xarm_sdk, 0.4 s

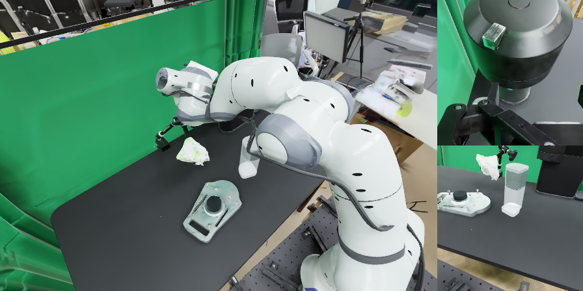R 750 -116 284, 17 -74 -66, -98 -22 -1, 83. Camera 113 345 879, 52 -39 -76, -60 -80 0
arm.set_servo_cartesian([750.3, -116.4, 283.6, -179.5, -49.0, -77.9])
arm.set_gripper_position(850)

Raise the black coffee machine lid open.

arm.set_servo_cartesian([777.3, -120.7, 271.1, -180.4, -48.2, -76.4])
